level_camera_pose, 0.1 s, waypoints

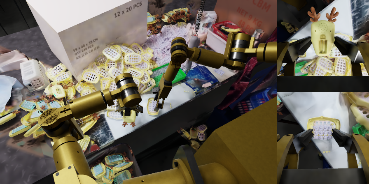R 101 890 547, -17 99 0, 4 1 100, 59. L -46 860 470, 1 98 18, -100 0 3, 66. Camera 927, 0 81 58, 100 0 0
R525723387483599500504501600059 L488715367501598518400500503066

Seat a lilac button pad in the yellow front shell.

R524723387483598500504501600053 L488715368501598518400501503056
